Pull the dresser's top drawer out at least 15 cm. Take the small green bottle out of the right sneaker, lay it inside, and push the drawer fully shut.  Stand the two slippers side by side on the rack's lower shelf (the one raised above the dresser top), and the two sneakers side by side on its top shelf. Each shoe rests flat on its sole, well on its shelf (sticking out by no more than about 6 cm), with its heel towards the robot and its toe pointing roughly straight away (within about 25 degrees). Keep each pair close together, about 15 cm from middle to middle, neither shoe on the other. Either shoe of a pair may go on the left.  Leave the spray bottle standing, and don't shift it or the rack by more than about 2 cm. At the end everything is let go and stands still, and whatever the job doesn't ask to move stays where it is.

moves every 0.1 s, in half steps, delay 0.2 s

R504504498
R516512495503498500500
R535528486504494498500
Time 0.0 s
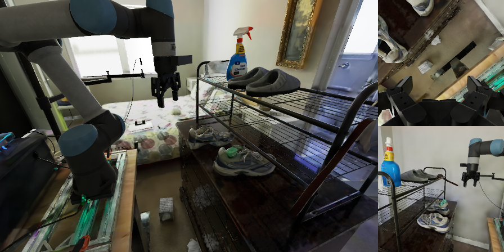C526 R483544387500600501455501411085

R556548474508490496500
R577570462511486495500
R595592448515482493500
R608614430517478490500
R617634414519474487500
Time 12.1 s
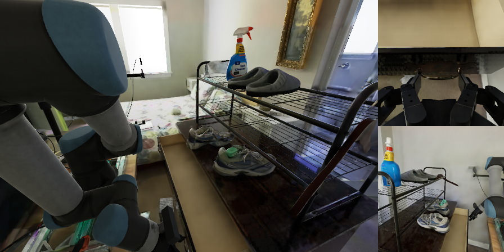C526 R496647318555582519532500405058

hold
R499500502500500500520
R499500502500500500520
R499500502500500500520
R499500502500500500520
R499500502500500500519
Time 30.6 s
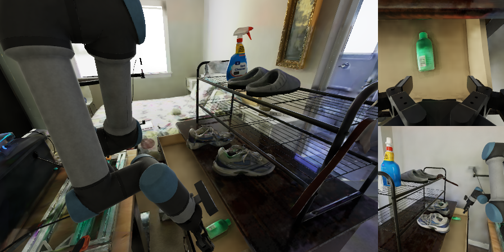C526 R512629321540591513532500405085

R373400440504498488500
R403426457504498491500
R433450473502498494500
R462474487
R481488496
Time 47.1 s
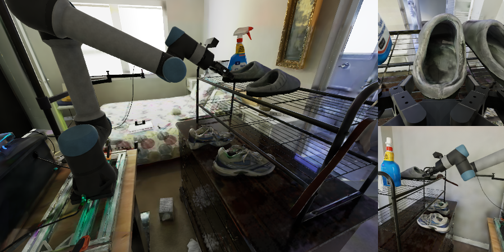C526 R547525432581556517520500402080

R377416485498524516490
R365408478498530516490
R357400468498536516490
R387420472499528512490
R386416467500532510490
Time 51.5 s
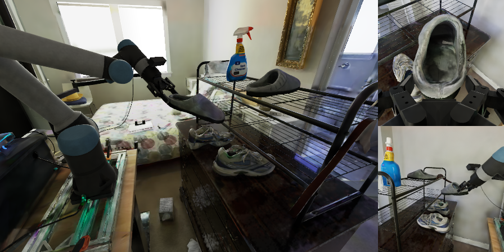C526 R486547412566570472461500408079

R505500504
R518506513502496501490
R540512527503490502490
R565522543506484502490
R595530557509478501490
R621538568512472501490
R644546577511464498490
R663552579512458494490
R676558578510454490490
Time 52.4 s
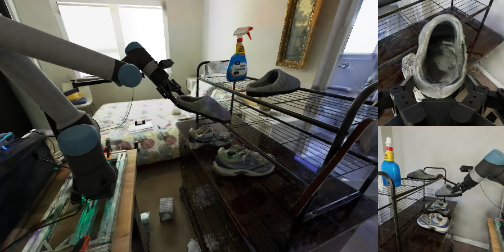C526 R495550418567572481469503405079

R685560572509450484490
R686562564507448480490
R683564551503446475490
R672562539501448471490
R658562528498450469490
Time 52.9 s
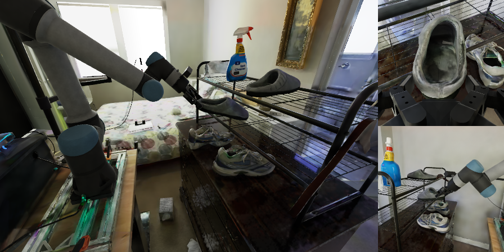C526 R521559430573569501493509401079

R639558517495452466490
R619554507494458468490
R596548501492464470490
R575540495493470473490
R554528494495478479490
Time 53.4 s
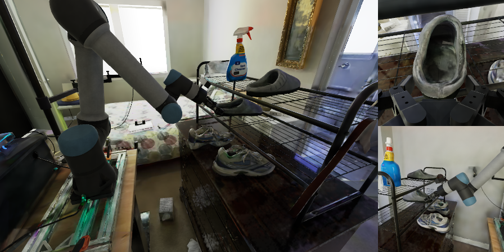C526 R543568434580557520520507402079

R536518494495486486490
R522510496499492492490
R514506498
R510504497
R507502497
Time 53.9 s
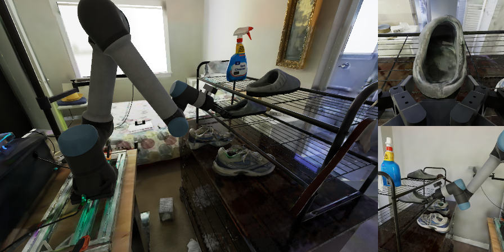C526 R550572434582550528531502405079

R505502496
R504500498
hold
hold
hold
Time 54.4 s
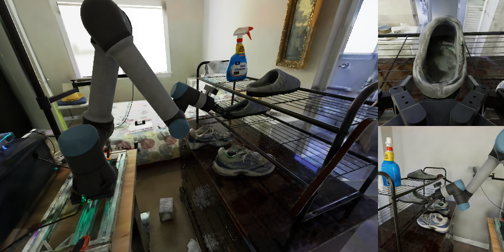C526 R551572434583549528531502405079

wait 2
R497510500
R499530502
R497540500
R497536500
R497528500
R497518500
R497510500
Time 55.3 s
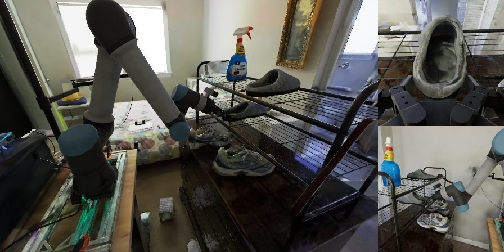C526 R552576434583549528531502405079

R497508500
R497506500
R497506500
R497504500
R497504500
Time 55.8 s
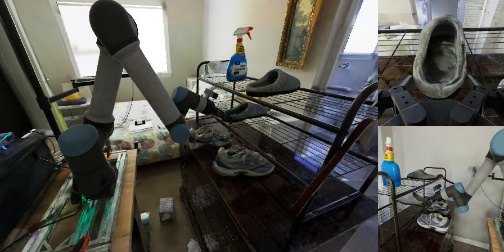C526 R552577434583549528531502405079

hold
hold
R499502502499500502514
R499502502499500502506
R499502502499500502506
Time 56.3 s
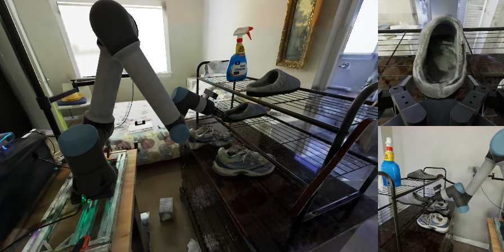C526 R551577434583548528531502405079

R499502502499500502506
R499502502499500502506
hold
hold
hold
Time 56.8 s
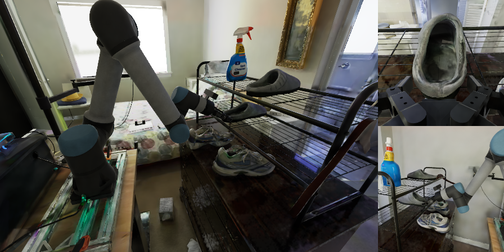C526 R551578434583549528531502405085

hold
R500496500
R500494500
R501496498
R501496498
hold
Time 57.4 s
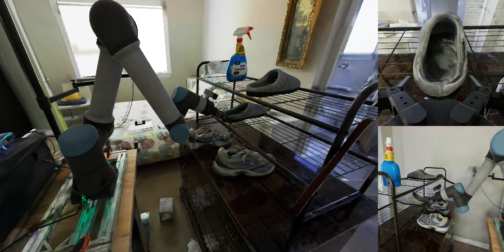C526 R551578434582550528531501405085

R471472486
R441446472
R422420448
R413404429500498500500
R425394409
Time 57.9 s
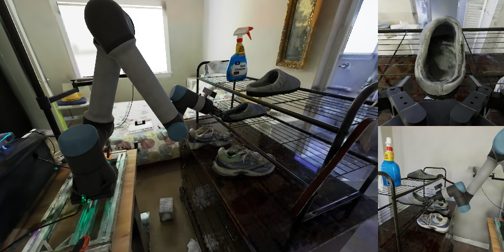C526 R548574433583549528531501405085

R440388395499496502500
R465386385499494502500
R482384378499494502500
R503384376499492502500
R519384378499492502500
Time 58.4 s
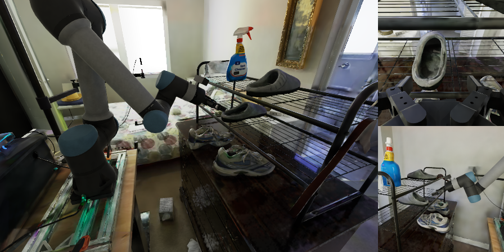C526 R539558419582549529533501406085

R539382382499492502500
R553380386499492502500
R569380395499492502500
R583380402500492500500
R567408428
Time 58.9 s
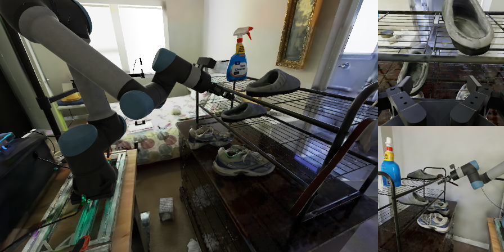C526 R542540402581550532537500407085

R548436451
R528464471
R515484483
R509496491
R505502494
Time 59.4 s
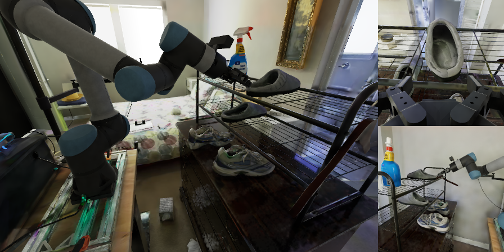C526 R551527392580549534540500408085

R502504497
R500504500
R499504502
R498504503
R498502503
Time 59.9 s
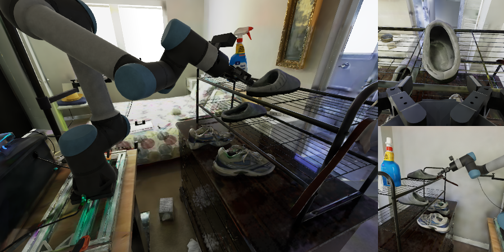C526 R552527391580550535540500408085

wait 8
R528512506
R582540523500502500500
R608558532
R598552529
R571540522
R542524513
R523512506
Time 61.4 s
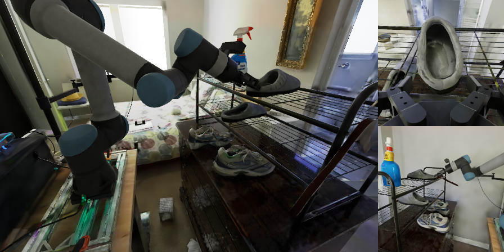C526 R561532394580550534539500408085

R513506502
R507502500
R506500499
hold
hold
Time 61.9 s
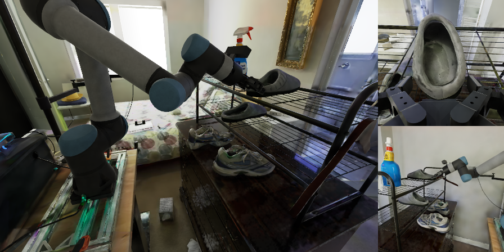C526 R565534396580550534539500408085

hold
R498500499500500500460
R498500499500500500460
R498500499500500500460
hold
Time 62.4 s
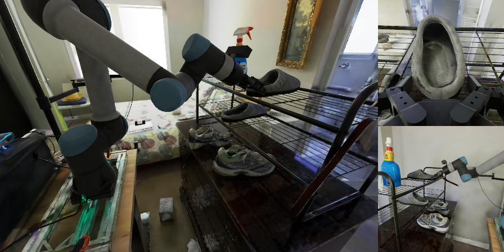C526 R566534395580550534539500408085

R498500499500500500460
R498500499500500500460
R476464492500510500460
R452426485500518500490
R418404480501534498490
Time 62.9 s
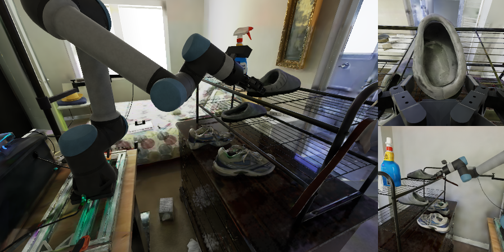C526 R565534395580550534539500408079

R389390479500546497490
R369390484501554496490
R356394487501560496490
R350396495501562496490
R382422499501548496490
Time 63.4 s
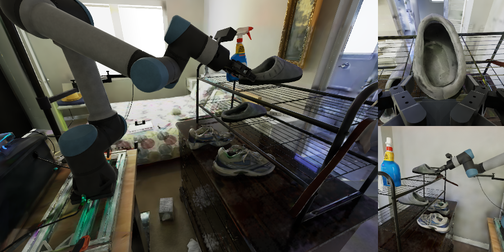C526 R554521393585549519522500402079

R382422503501548496490
R381418507501550496490
R370410512501556496490
R361398518500560497490
R354388520499562494490
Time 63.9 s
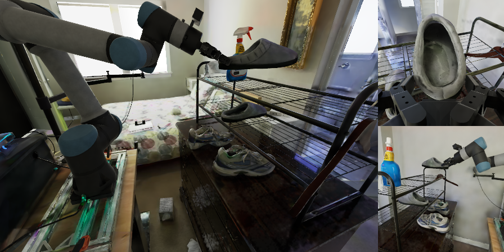C526 R535508392588548495494500400079

R387410517498548496490
R420434511498532496490
R453458508500518497490
R476476505500510497490
R489486502
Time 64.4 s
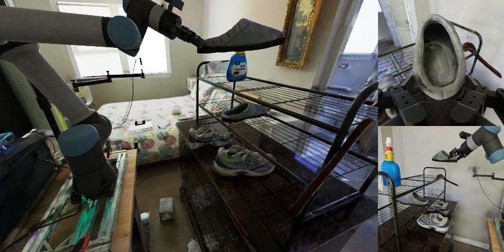C526 R517495395584547471468499405079

R494490501
R497494500
R499496502
hold
hold
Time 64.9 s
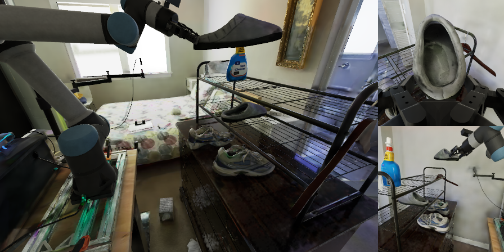C526 R515493395583546468465500406079

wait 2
R498528499502500501490
R485594497504508505490
R461682489506516509490
R428764480508524513490
R431732482506522512490
R406756473505524511490
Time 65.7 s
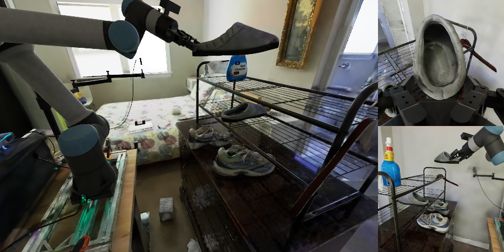C526 R513502395582547467462501407079

R425686478501518508490
R411688470501518508490
R418656473501516506490
R436616479499512504490
R456578485500508503490
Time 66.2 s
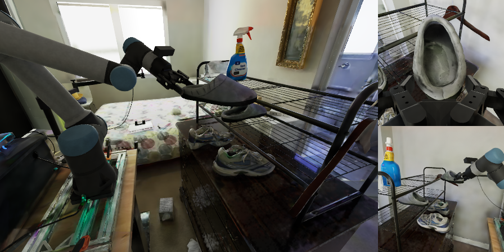C526 R502535392575552460452501412078

R474544491
R486524495
R492514497
R495508496
R497506498
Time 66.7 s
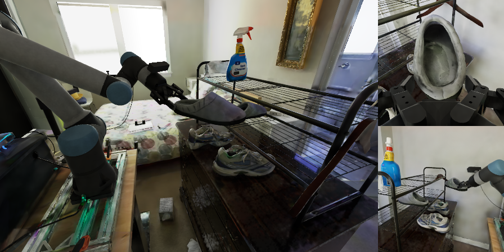C526 R495546390573553457449501414078

hold
hold
hold
hold
hold
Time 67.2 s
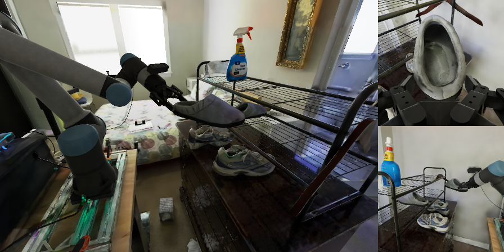C526 R495547389572554457449500414078

R508500503
R523508509502494504490
R548518520504488508490
R578528532507478510490
R610540543508470513490
R640550552511460513490
R666558554511452513490
R686562554513444509490
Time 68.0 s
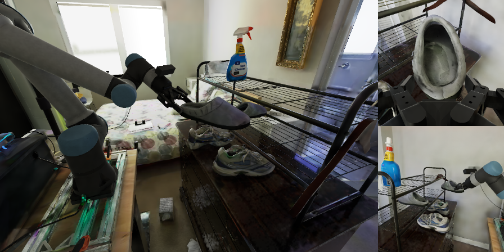C526 R503551393573558464455500410078

R698566547512438504490
R703566536511434498490
R702564525509432491490
R692562511505432486490
R677558498501434481490
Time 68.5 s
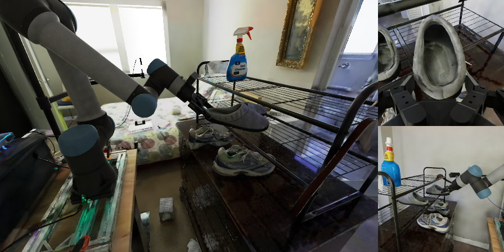C526 R529561401577563489483504402078

R657554485499438477490
R632548478499444474490
R607542472499450474490
R582534473498460476490
R556524477499470482490
